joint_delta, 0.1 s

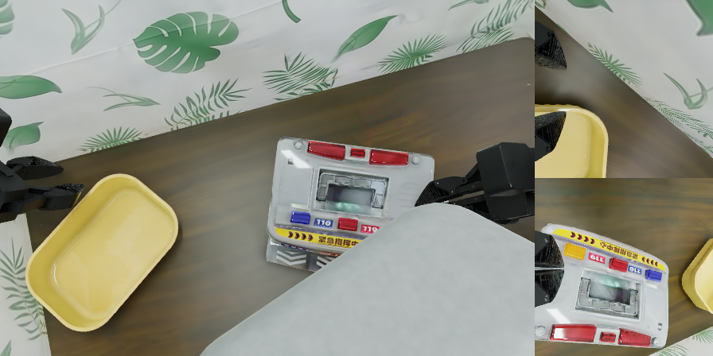R joints 45 -40 -25 -159 13 43 82, 198 -208 198, 10 53 -84, 98 -19 0, 0. L joints -17 57 -23 -109 16 58 -56, 425 283 96, 16 -46 -87, -82 -55 14, 45. Camera 164 31 892, 20 -7 -98, -31 -95 0

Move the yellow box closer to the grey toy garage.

R505500505495506502495500 L530513520487511491508499
